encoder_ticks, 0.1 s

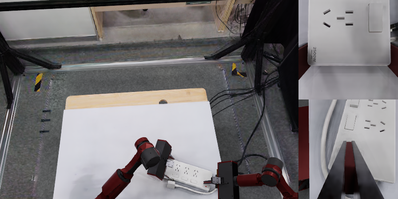R joints 104 -47 -110 -121 75 81 -39, 223 -238 46, 11 63 -77, 98 -18 -1, 0. L joints -97 -119 144 -94 -10 106 50, 308 -73 24, -15 -40 -90, -93 37 -1, 85. Camera 70 26 1203, 46 -2 -89, -7 -100 -1
3228,1513,798,668,2899,2973,1601,0,947,693,3688,984,1936,3250,2623,85

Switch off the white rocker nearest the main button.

3273,1449,778,657,2852,3020,1665,0,947,693,3688,984,1936,3250,2623,78
